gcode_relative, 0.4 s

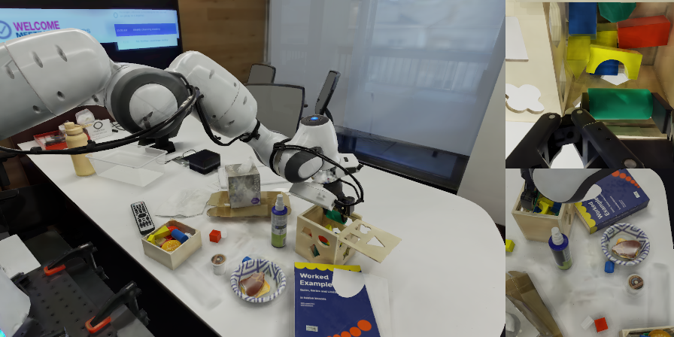R 783 -293 128, 30 -13 -95, 15 98 -9, 60. Camera 39 -579 669, 69 57 -44, 63 -77 -1

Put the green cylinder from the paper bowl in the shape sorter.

G91 G1 X-0.1 Y-0.2 Z-0.1 A-0.1 B-0.1 C0.3 S75.0
